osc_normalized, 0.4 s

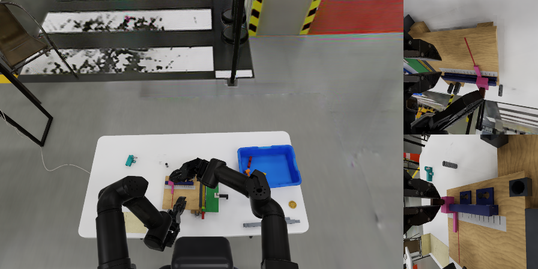R 492 160 91, -1 71 -71, -100 3 5, 13. L 376 97 79, 79 -27 -56, 59 4 81, 22. Camera 55 -30 1339, 49 2 -87, 1 -100 -2

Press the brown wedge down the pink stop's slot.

[-0.003, -0.005, -0.017, 0.000, 0.000, 0.000, 1.00, 0.000, 0.000, 0.000, 0.000, 0.000, 0.000, 0.57]
